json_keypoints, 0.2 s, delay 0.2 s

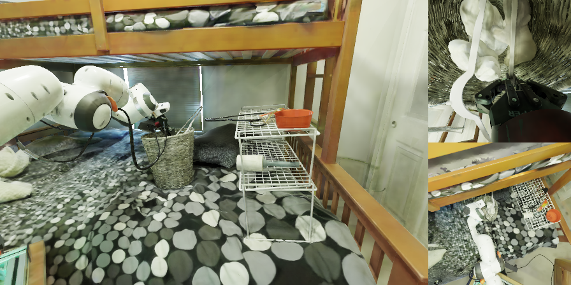R 711 545 198, 52 0 -85, -11 99 -7, 12. Camera 224 -488 528, 57 77 -30, 80 -60 -1
{"arm": {"points": [648.9, 545.6, 300.7, 713.1, 529.5, 199.3, 709.6, 561.3, 197.1]}}

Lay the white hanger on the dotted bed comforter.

{"arm": {"points": [643.6, 522.5, 364.2, 707.6, 531.3, 262.6, 704.0, 550.9, 263.9]}}
